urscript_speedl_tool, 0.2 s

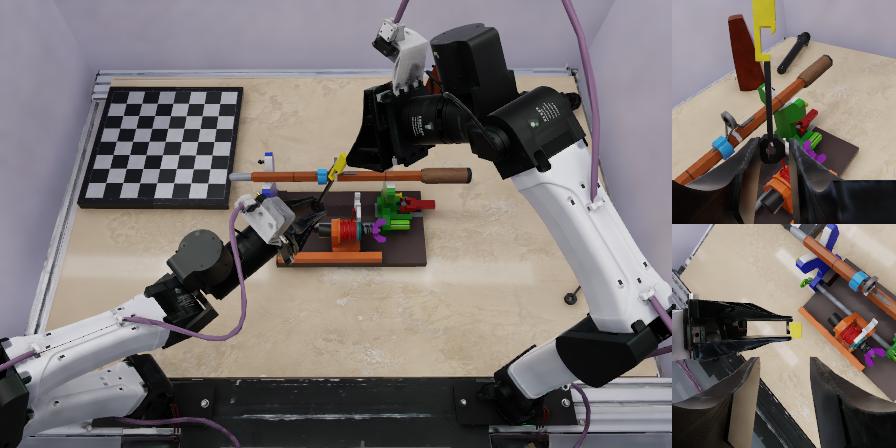R 31 585 428, -74 55 40, 65 39 66, 37. L -42 711 414, 74 -10 66, 67 13 -73, 20. Camera 957, -1 88 48, 100 1 0

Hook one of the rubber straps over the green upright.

speedl(in_tool([0.000, 0.000, 0.000, 0.00, 0.00, 0.00]), a=5) # right
rq_move(145) # right
speedl(in_tool([0.003, -0.001, 0.003, 0.02, 0.01, 0.00]), a=5) # left
rq_move(229) # left
